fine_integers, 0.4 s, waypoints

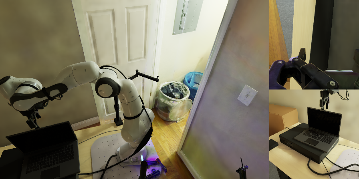R 191 588 208, -1 -9 -100, -99 -10 2, 84. Camera -550 181 1000, 73 -21 -65, -27 -96 0
19085,58826,20810,22767,-20540,862,8376

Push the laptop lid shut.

8623,56944,18796,24045,-22685,3898,8380
